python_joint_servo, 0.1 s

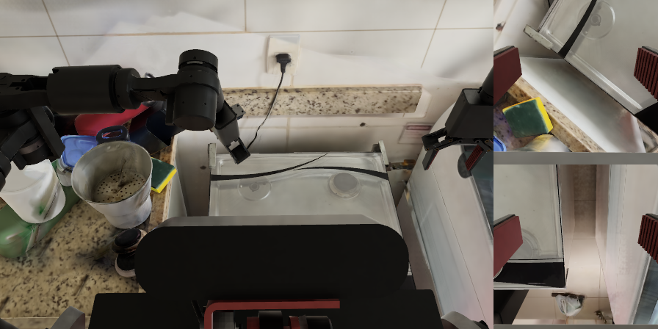R joints -69 62 126 -110 44 141 16, 456 -427 161, 3 3 -100, -2 -100 -3, 86. L joints 1 75 -22 -88 -64 94 -39, 503 61 197, 38 -6 -92, -77 -58 -27, 85. Camera -152 12 941, 63 1 -78, -1 -100 -2
right.servo_j([-1.196, 1.075, 2.205, -1.928, 0.762, 2.463, 0.278])
right.gripper.move(0.086)
left.servo_j([0.022, 1.303, -0.392, -1.538, -1.117, 1.632, -0.673])
left.gripper.move(0.085)

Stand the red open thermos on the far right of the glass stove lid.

left.servo_j([0.040, 1.203, -0.427, -1.554, -1.100, 1.632, -0.551])
left.gripper.move(0.086)
